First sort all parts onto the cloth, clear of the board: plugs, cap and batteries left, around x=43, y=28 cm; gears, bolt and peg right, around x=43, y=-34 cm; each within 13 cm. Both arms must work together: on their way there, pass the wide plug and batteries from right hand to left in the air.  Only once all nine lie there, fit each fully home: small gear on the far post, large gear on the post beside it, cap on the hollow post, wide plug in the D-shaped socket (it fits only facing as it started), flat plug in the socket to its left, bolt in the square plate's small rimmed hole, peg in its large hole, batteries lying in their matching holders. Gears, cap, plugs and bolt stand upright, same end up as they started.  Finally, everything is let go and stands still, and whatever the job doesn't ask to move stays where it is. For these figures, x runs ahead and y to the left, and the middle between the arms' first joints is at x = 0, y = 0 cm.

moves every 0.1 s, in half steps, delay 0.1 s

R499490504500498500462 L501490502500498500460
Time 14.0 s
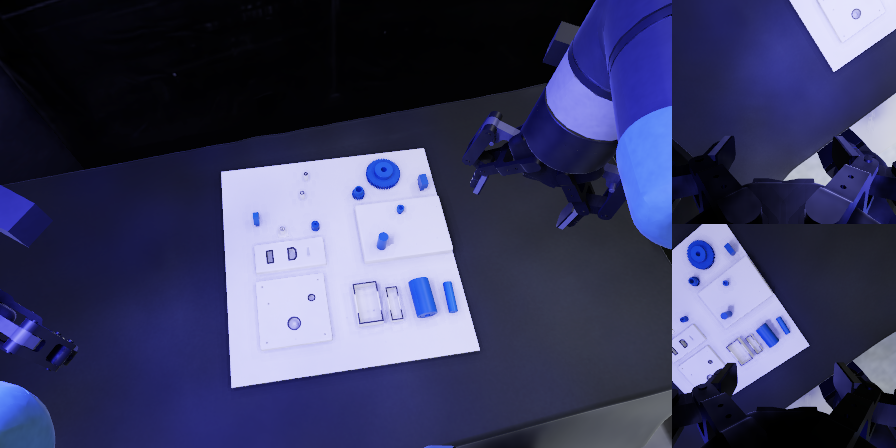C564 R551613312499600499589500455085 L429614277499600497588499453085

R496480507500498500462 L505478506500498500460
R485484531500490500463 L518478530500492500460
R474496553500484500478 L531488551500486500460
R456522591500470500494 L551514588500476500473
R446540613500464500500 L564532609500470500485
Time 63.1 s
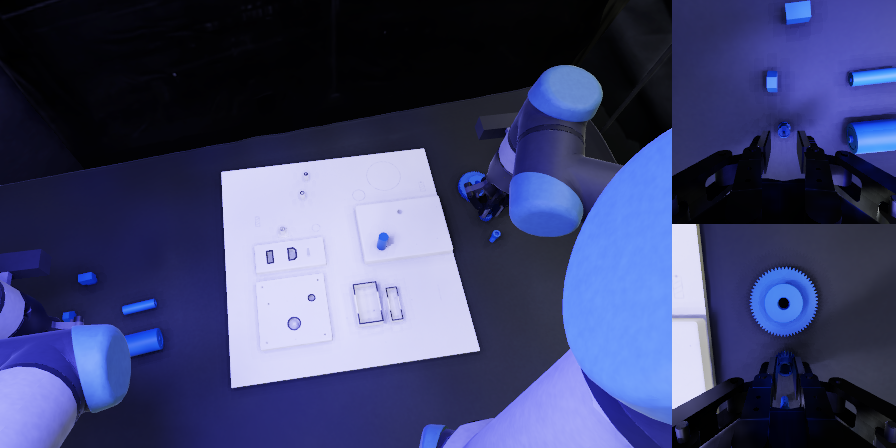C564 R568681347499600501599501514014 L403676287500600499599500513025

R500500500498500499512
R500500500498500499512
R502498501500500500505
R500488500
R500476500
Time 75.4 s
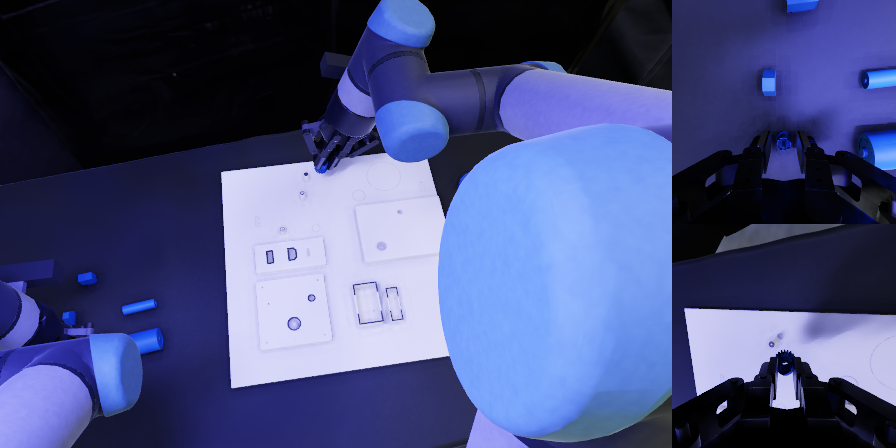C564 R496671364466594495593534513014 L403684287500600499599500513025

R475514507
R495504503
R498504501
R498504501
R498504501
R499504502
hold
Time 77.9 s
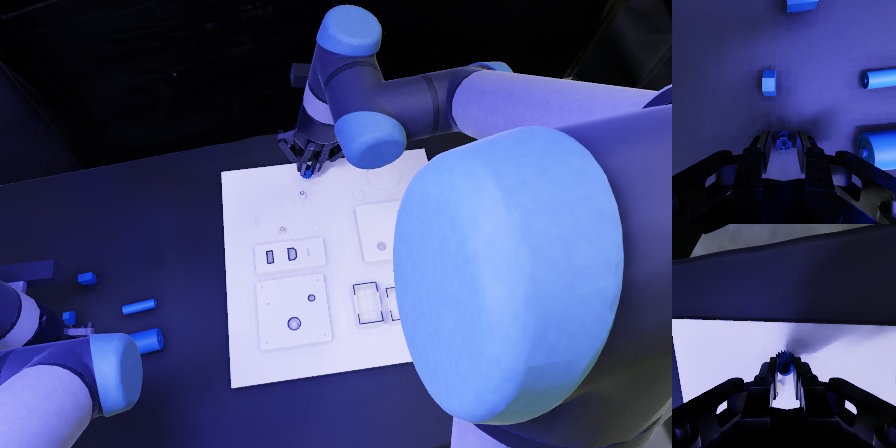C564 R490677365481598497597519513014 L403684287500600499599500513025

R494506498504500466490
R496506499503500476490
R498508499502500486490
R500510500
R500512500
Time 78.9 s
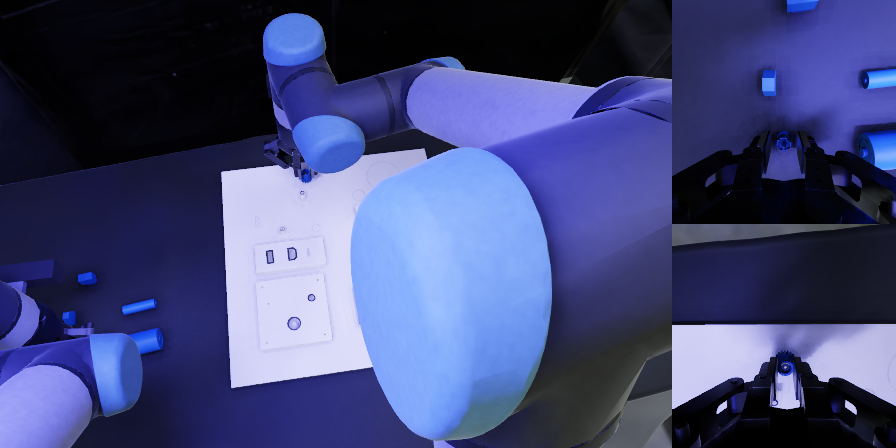C564 R489680365500600500599500514014 L403684287500600499599500513025

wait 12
R502502501500500500514 L500500500500500500475
R502502501500500500510 L500498500500500500475
R502502501500500500510 L500498500500500500478
L500498500500500500487
R501490498 L500488500500500500487
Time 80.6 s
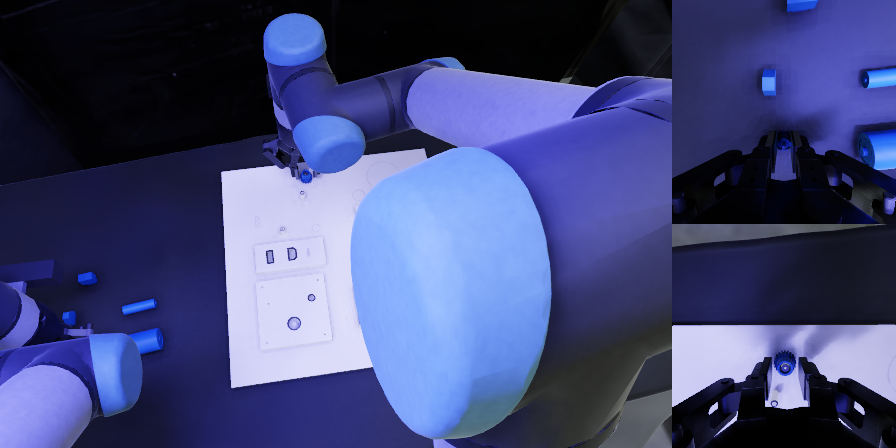C564 R489680365500600500599500514025 L403684287500600499599500513013

R501478498 L501476502501500498487
R515460498 L519450514501500496490
R529446500 L536432527502498494490
R568456497502500501523 L573434551503498490490
R595474495502500501523 L595448566504498487490
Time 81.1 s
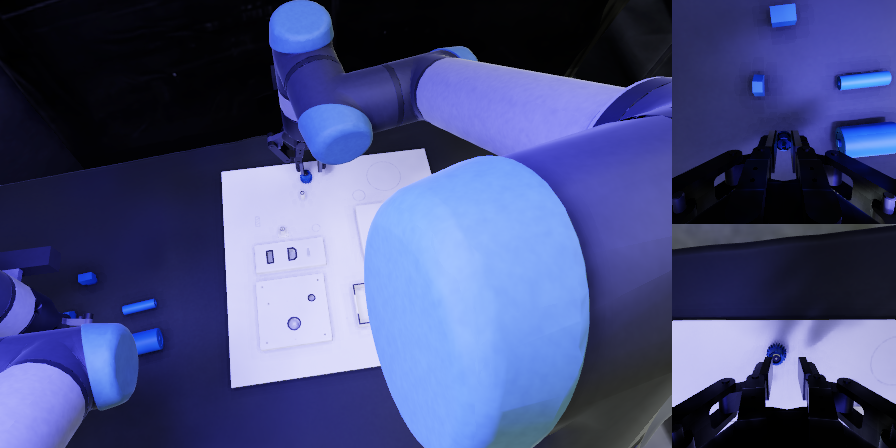C564 R494673365500600499599500514025 L409674291503600500599497514013

R631490493502500501522 L620474581503500482490
R644490492500500500509 L625486585504500480490
R655492491 L630498589502500480490
R655492491 L630498589504500480490
R655492491 L630498590503500482490
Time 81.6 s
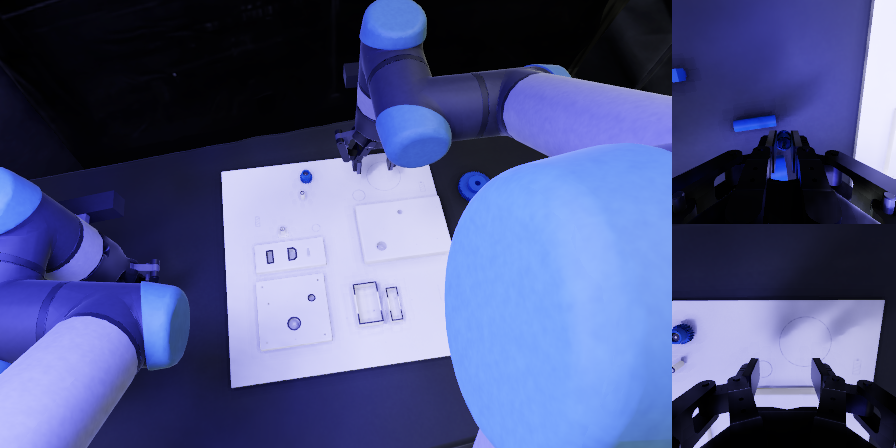C564 R522673364500600499599500514047 L434671307516599502598484514013

R655492491 L630498589503500482490
R651494490 L632498591503500482490
R648494492 L632498589504500480490
R621504492 L623510584503500482490
R597514495 L615522578503500482490
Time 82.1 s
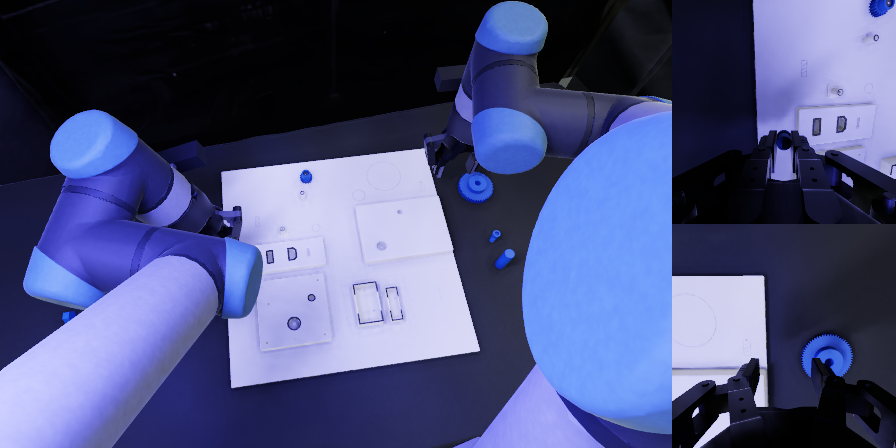C564 R559673362500600499599500513047 L466671329531595504594468513013

R553516497 L585532558501500488490
R530510496 L560532543501500490490
R507502496 L527520521
R503502497 L514508510
hold
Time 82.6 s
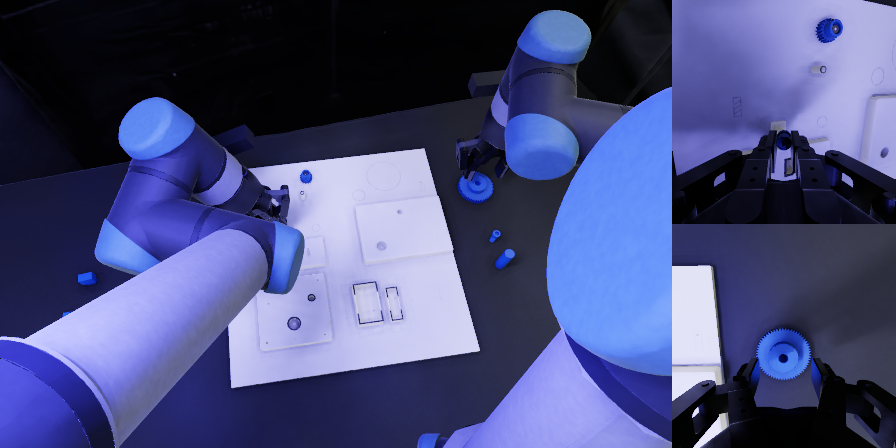C564 R566675362500600500599500514047 L478677337538593504592462513013

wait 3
R497506497 L499502502
R496512499 L500504500
R496528499 L500508500
R498538499 L499510498
R499536498 L501508498
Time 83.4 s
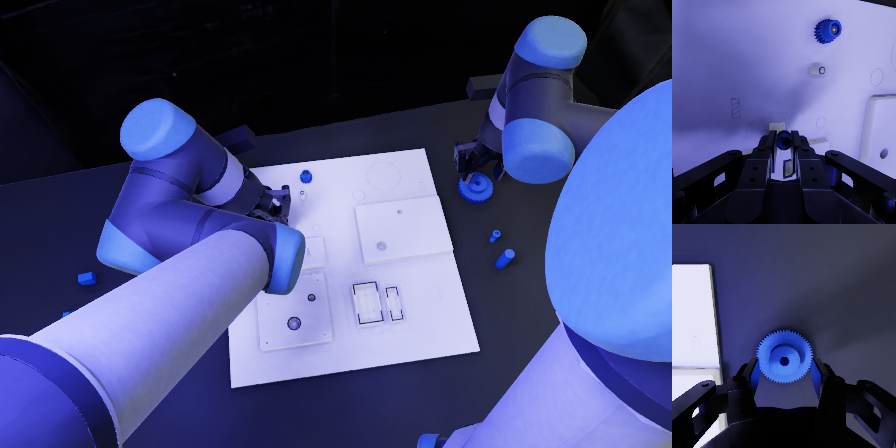C564 R566679362500600500599500514047 L479678337538592505592462513013

R498524499 L501504498
R498510499 L502504499499500504490
R498506499 L504504499
L504504499497500518490
L504500501496500528490
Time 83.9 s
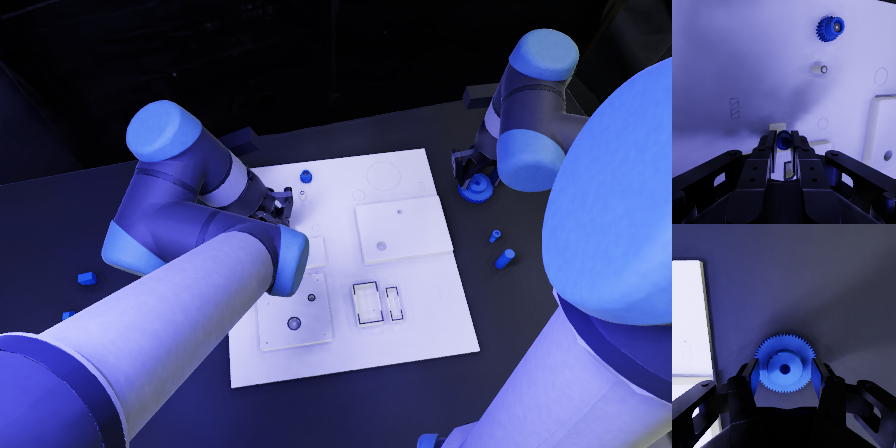C564 R566682362500600500599500514047 L479679337536593504592464513013

L504500501496500534490
L506498502495500530490
L504498501495500530490
L504498501495500532490
L504500501498502529490
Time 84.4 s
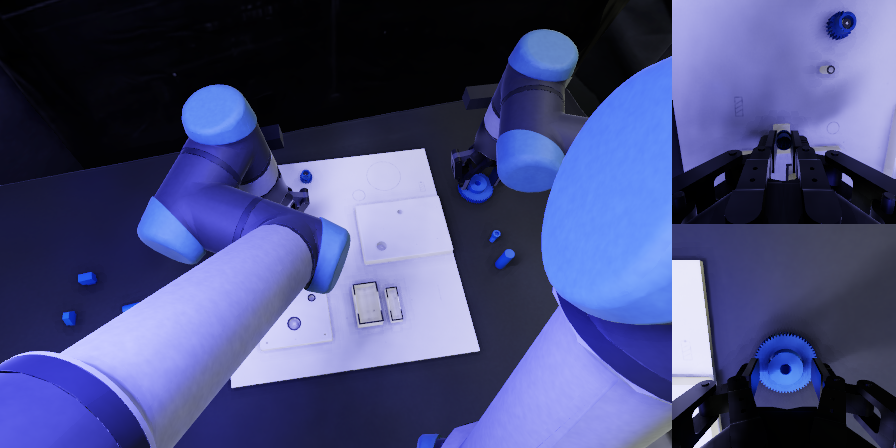C564 R566682361500600500599500514047 L480679337510600500599490514013

L502500501498500522490
L502502501499500512490
hold
hold
hold
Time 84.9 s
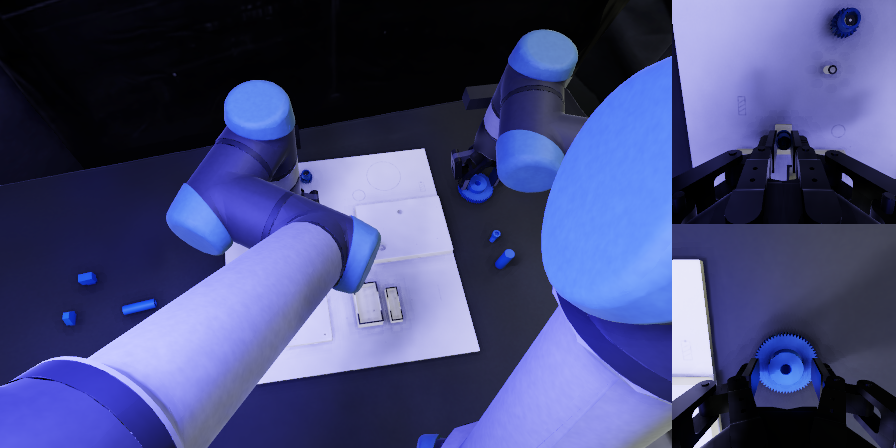C564 R566682361500600500599500514047 L480679337500600499599500514013

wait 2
R500500500500500500460 L500498500500500500514
R500498500500500500460 L500498500500500500510
R500498500500500500460 L500498500500500500510
R500498500500500500469
R500486500502500501469 L500488500
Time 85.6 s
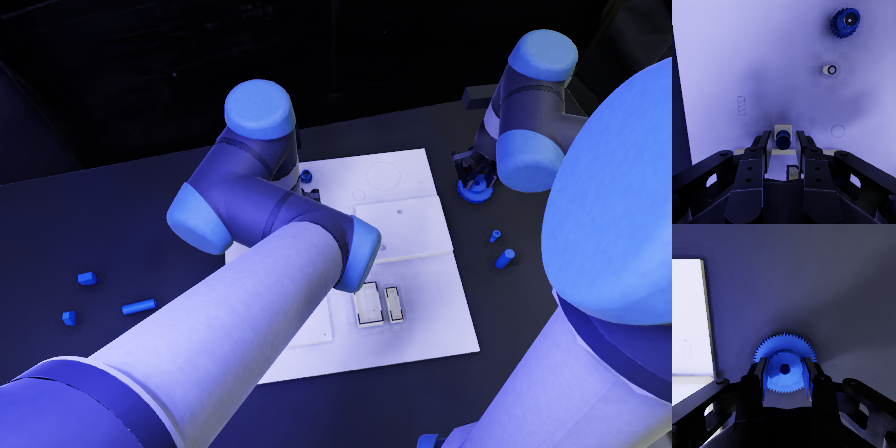C564 R566682361500600499599500514031 L480679337500600499599500514023

R500474500502500501469 L498476499
R478450498501500504490 L496454499
R457434498500500506490 L493442496
R414436495503500511490 L467450486
R387450496504500514490 L443470475
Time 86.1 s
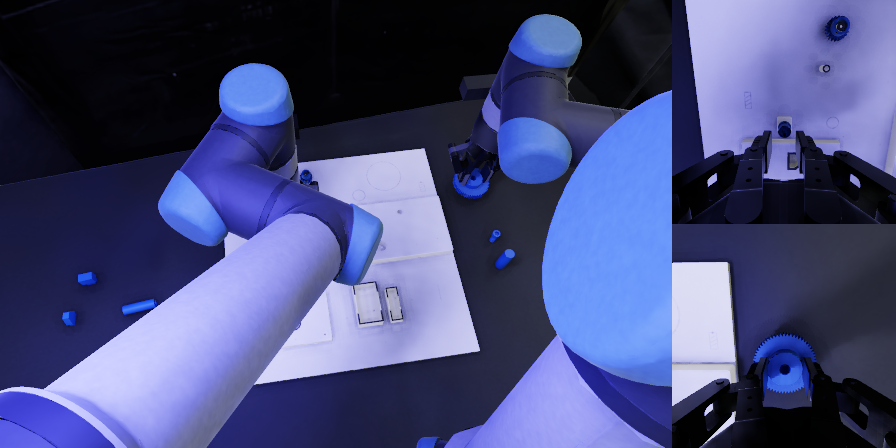C564 R559673360496600499599504514031 L479671337500600499599500514023

R358474494505500518490 L402488458
R350484491505500518490 L382494448
R345492490504500520490 L360498438
R343494489503500520490 L357498435
R345496490503500520490 L355500434
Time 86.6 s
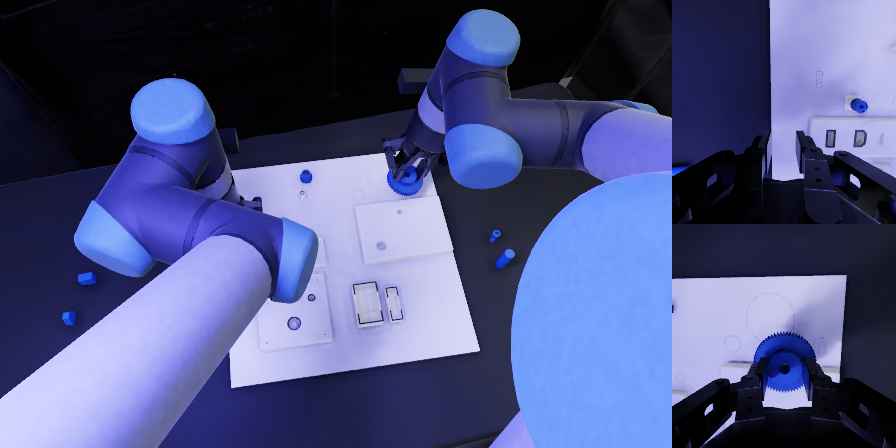C564 R525670357482598502597518514031 L453669325500600499599500514023

R344496491503500518490 L355498434
R354502492503500518490 L355500434
R362506493503500518490 L355498432
R397518495502500513490 L357502435
R424522496503500509490 L357502433
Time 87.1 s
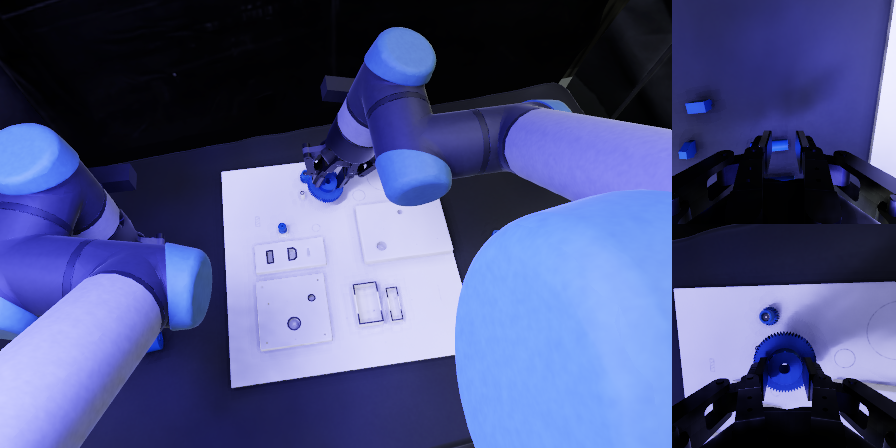C564 R496671355470595503595529514031 L425669312500600499599500514023

R464518502 L369518441
R484506504 L385530445
L423536463
R499496502 L450530473
R499496502 L479516486
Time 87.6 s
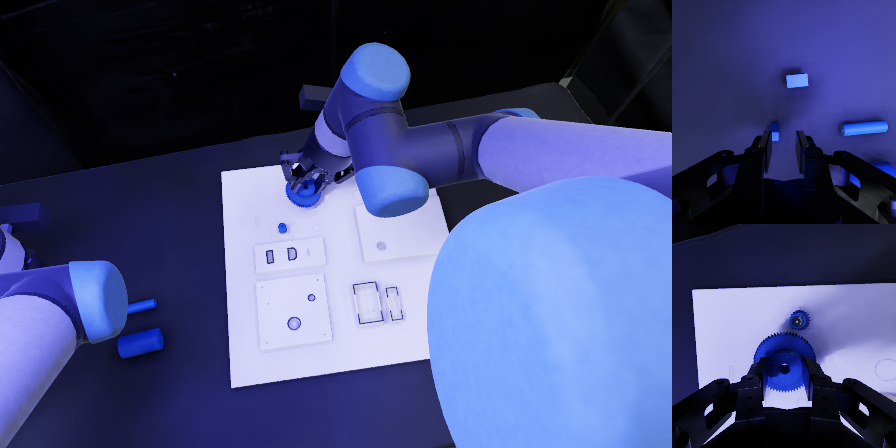C564 R489674355468594504594532514031 L399674301500600500599500514023

L488508490
L497502495
L499504496
L499504496
L499502498
hold
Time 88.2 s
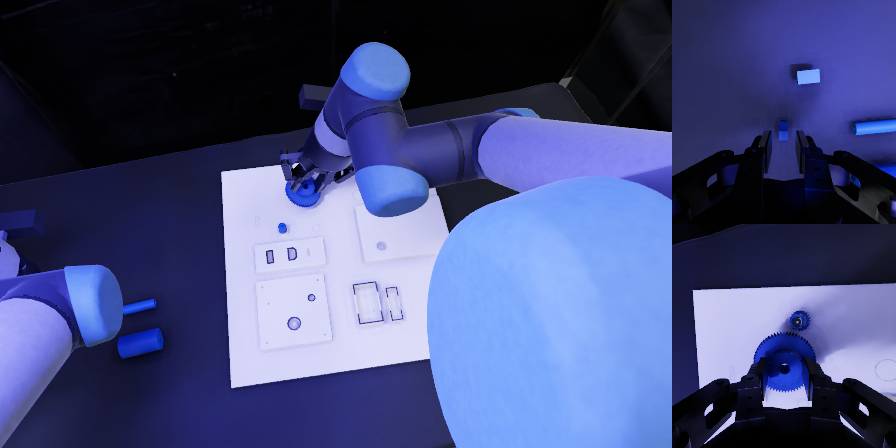C564 R489674355467594505594532514031 L398675300500600499599500514023

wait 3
R502502501 L501508498500502500500
R502506501498502499490 L501516496
R502510499 L501530496
R501514498496504499490 L501538498
R501514496 L500534500
R499512498 L500522500
R497508497 L500508500
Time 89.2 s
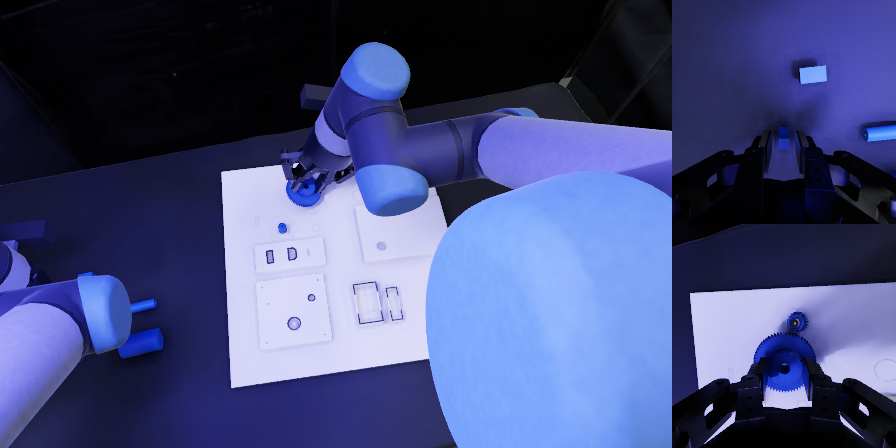C564 R490675355468595504594532512031 L398682300500600499599500513023

R494508498 L500504500
R495510496
R495512496497500497490
R495512496496500484490
R494512498494500471490
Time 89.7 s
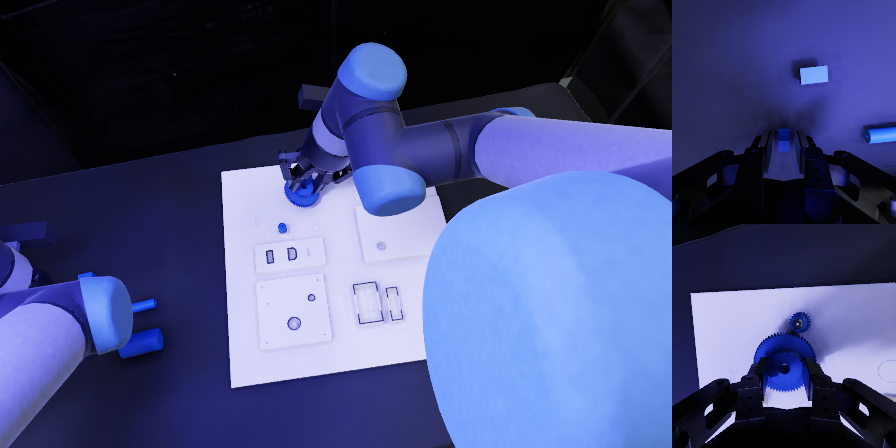C564 R489675355470595503595530512031 L398682300500600499599500513023

R494510498494500463490
R494510498494500465490
R495510496495500469490
R497512497494500471490
R499512498496500480490
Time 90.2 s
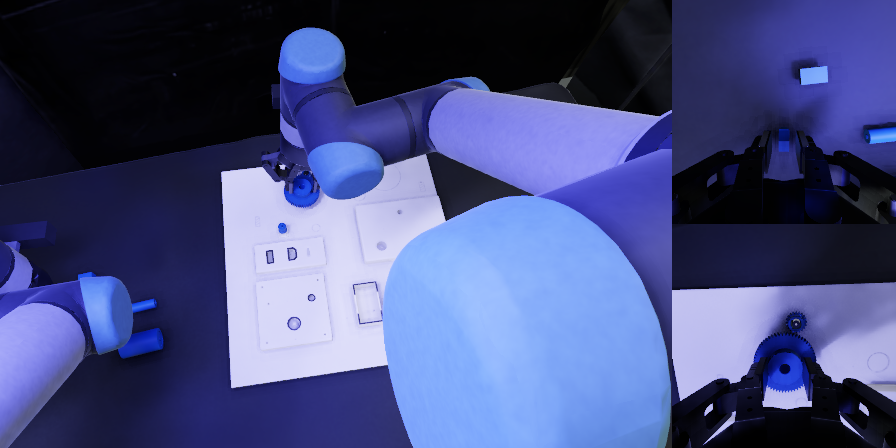C564 R488676355493600500599507511031 L398682300500600499599500513023

R499514498498500487490
R499516496
R499518496
R501520498
R501520496
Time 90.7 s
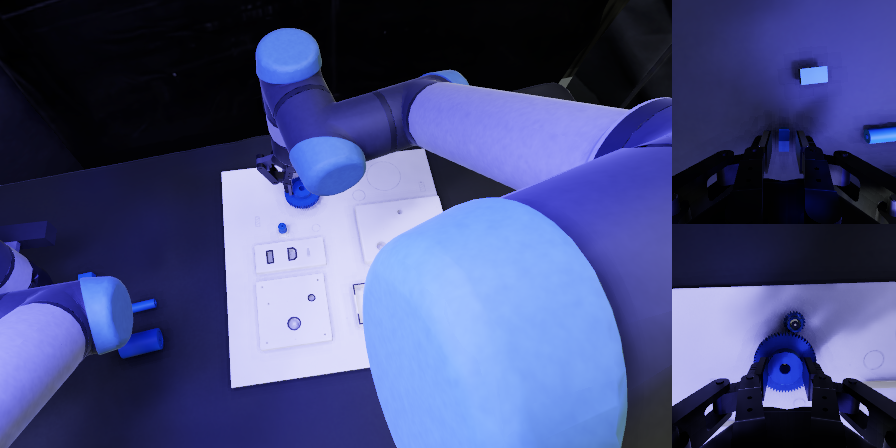C564 R487677355500600500599500511031 L398682300500600499599500513023

R501520496
R501518496
R501516496
R501514496
R501512496
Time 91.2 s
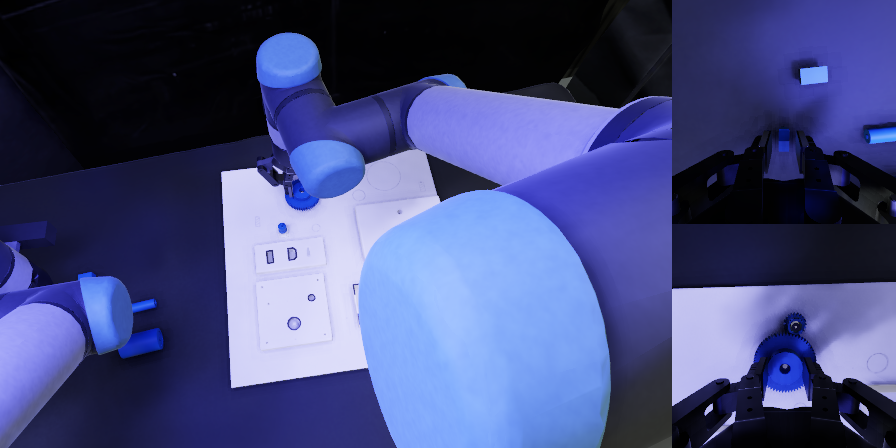C564 R487679355500600500599500511031 L398682300500600499599500513023

R501512496
R501510496
R501510496
R501508496
R501506498
R501502498
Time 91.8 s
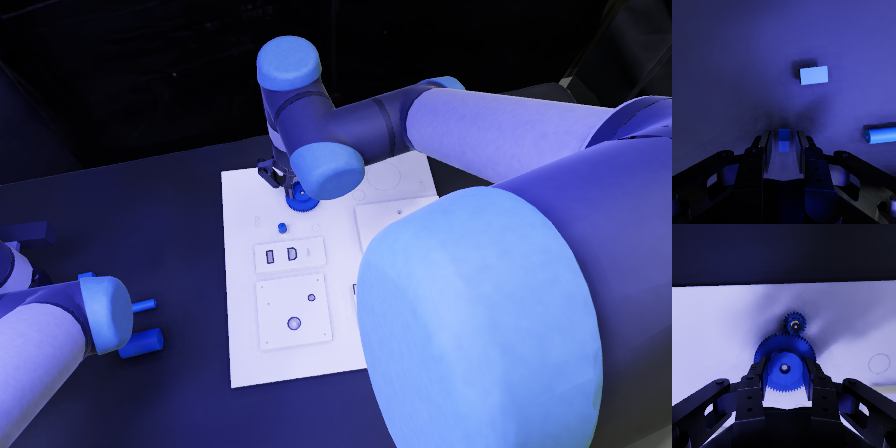C564 R488680355500600499599500511031 L398682300500600499599500513023

hold
hold
hold
R501500498500500500514 L500500500501500498477
R501500498500500500510 L500498500501500498477
R501498498500500500510 L500498500500500500480
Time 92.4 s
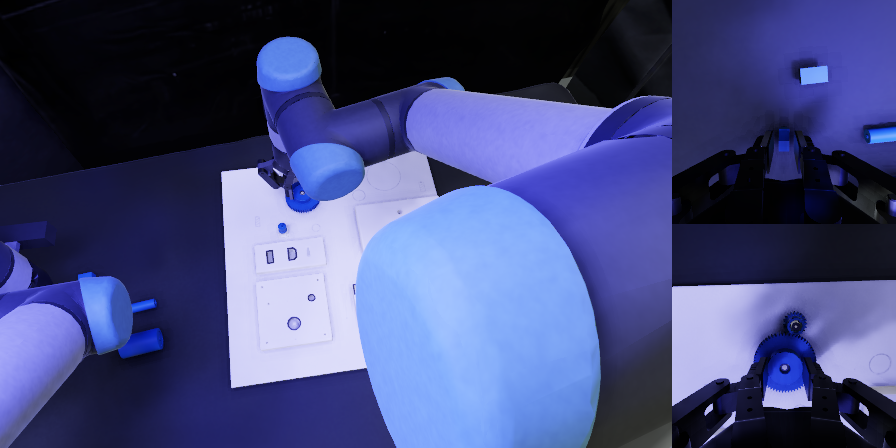C564 R488680355501600499599500511036 L398682300500600500599500513009

R500498500500500500505 L500498500500500500491
R498486499 L502488501500500500491
R498474501 L502476501501500498491
R506452500 L522454509
R515438500 L541442516499500496491
